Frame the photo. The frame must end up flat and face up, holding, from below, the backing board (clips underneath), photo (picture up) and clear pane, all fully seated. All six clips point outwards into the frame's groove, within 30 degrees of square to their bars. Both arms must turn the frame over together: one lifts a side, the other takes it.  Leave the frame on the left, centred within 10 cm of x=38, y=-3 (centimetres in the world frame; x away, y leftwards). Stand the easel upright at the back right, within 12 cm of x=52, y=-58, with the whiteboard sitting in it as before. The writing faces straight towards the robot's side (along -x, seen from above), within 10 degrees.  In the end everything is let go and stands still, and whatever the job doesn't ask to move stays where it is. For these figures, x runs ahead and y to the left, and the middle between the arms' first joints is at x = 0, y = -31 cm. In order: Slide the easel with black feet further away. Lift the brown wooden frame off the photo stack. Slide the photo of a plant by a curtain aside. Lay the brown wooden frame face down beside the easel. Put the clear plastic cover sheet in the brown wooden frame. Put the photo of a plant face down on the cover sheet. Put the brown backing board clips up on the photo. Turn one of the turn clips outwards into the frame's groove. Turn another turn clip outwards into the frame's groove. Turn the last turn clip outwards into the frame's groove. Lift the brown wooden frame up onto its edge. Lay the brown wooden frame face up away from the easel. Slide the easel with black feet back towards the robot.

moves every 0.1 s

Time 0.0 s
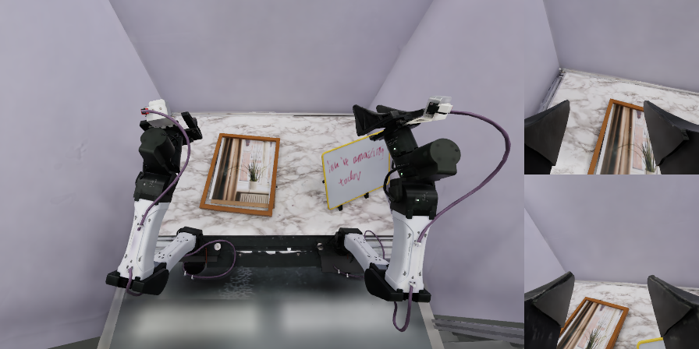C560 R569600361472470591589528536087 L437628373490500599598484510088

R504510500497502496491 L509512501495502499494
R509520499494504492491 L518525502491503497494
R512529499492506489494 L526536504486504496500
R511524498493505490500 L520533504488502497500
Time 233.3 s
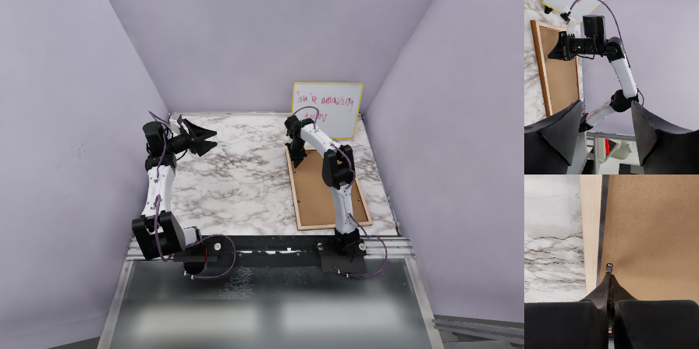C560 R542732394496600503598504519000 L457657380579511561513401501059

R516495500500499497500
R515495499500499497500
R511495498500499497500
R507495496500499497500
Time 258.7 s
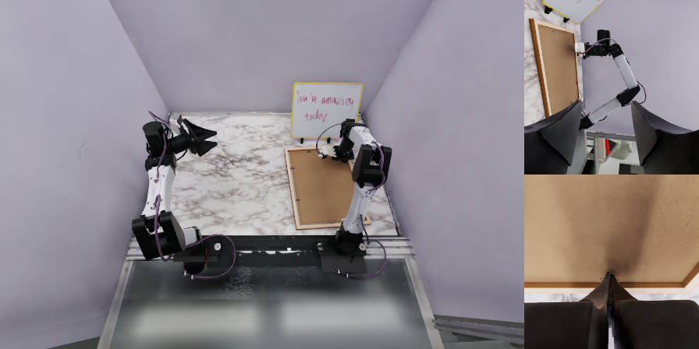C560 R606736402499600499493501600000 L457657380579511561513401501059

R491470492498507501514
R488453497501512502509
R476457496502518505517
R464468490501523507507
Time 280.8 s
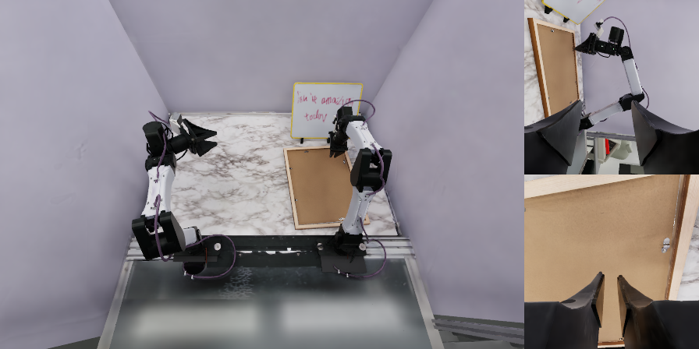C560 R590723405500597524600502491018 L457657380579511561513401501059

R541499494501497498500
R540499496502497498500
R537499498503497498500
R529500497502497499500
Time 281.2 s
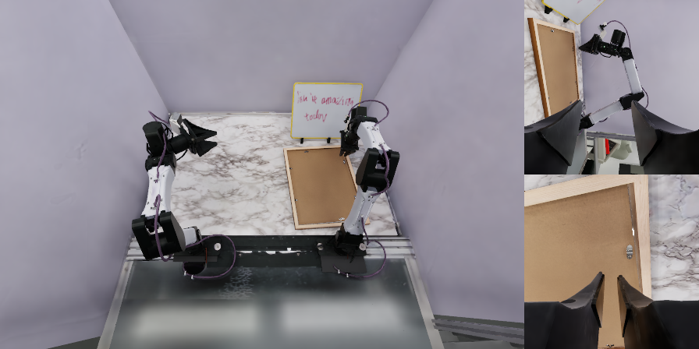C560 R602723407502596528599501487018 L457657380579511561513401501059

R519507493500496499500
R510514490497495499500
R505518487496495500500
R504520485495495500500
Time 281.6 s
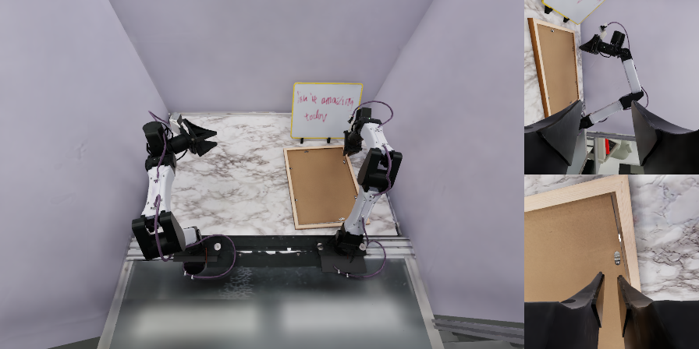C560 R605724407503595531599501487018 L457657380579511561513401501059

R505519485495496500500
R506518486495496500500
R505516487495496500500
R503517486494496500500
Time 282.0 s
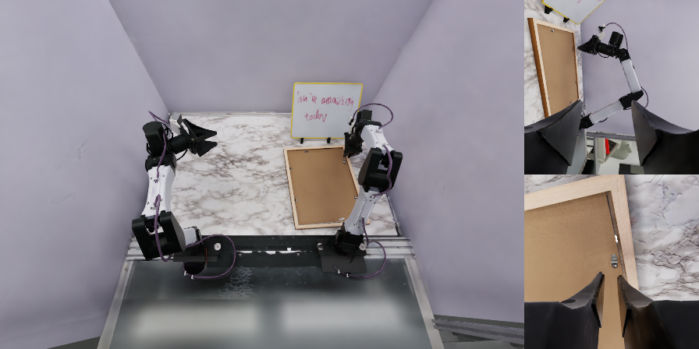C560 R607726407503595531599502487018 L457657380579511561513401501059

R502519484493496500500
R501520484493496500500
R501519484493496500500
R501516485493496500500
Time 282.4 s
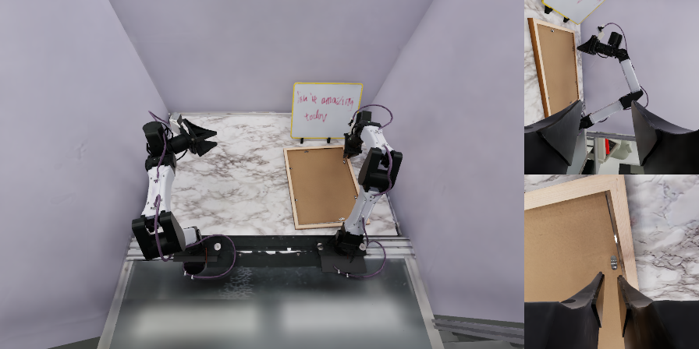C560 R607728407503595531599502487018 L457657380579511561513401501059

R501515485493496500500
R501515485493496500500
R501515485493496500500
R501514486494496500500
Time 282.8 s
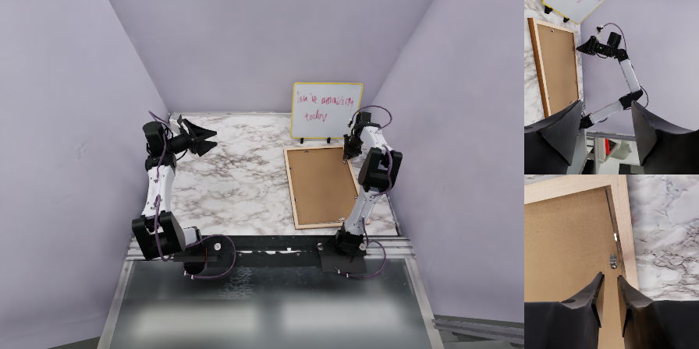C560 R607729405502596529599501488018 L457657380579511561513401501059

R501510489495497500500
R501507493496498500500
R500504496
R499502497
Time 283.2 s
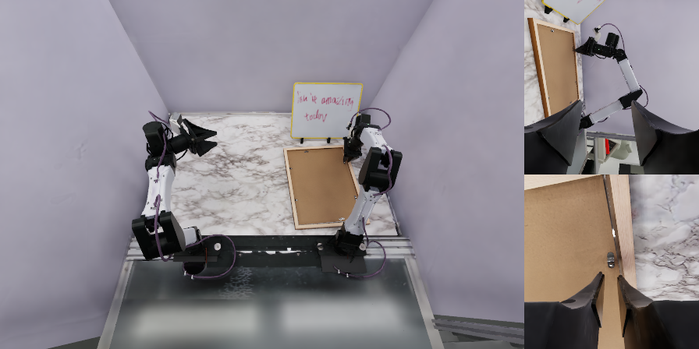C560 R607732404502597526600501491018 L457657380579511561513401501059

R499500497
R499498499
R500498500
R500498501
